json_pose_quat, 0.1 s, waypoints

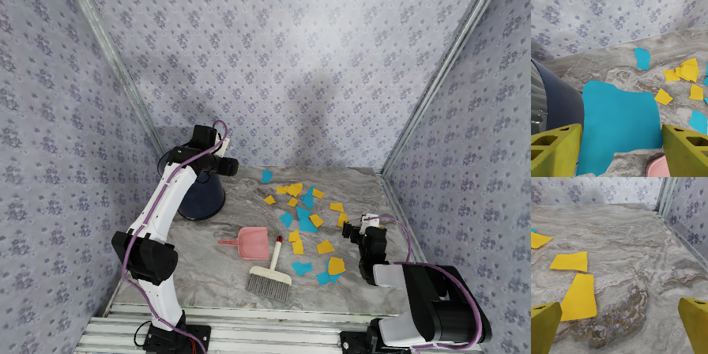R 375 -345 76, 90 -22 -39, -20 -98 7, 93. L 487 191 290, 65 -18 -74, -26 -97 1, 61. Camera -65 9 831, 68 4 -73, 4 -100 -2
{"right": {"position": [0.375, -0.345, 0.076], "rotation": [0.087, 0.830, -0.066, 0.547], "gripper": 0.093}, "left": {"position": [0.487, 0.191, 0.290], "rotation": [0.053, 0.925, -0.120, 0.357], "gripper": 0.061}}

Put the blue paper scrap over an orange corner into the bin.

{"right": {"position": [0.376, -0.345, 0.076], "rotation": [0.087, 0.829, -0.066, 0.548]}, "left": {"position": [0.486, 0.220, 0.330], "rotation": [0.049, 0.908, -0.102, 0.403], "gripper": 0.056}}
